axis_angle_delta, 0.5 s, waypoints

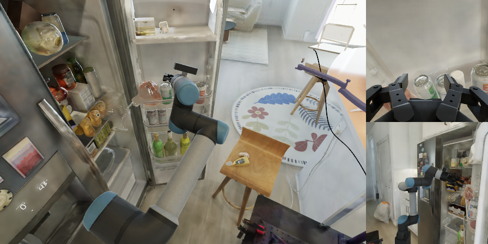R 576 -245 1305, 93 -14 -34, -26 -91 -32, 60. Camera -199 1 1797, 68 -25 -69, -34 -94 0

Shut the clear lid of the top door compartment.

position: -0.8 5.7 12.3; rotation: 0.73 -0.65 -0.20 41.0; gripper: 6.0
